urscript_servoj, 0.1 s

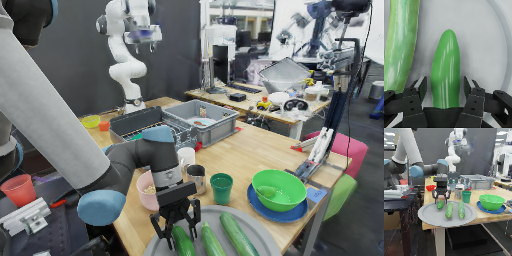R joints -215 -58 128 -170 -114 68, 422 -258 32, -12 -42 -90, -96 26 0, 49. Camera 255 -545 506, 56 71 -42, 77 -64 -6
servoj([-3.7580, -1.0039, 2.2344, -2.9623, -1.9946, 1.1862])
rq_move(108)

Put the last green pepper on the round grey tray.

servoj([-3.7353, -1.0751, 2.2257, -2.8673, -1.9964, 1.2253])
rq_move(107)
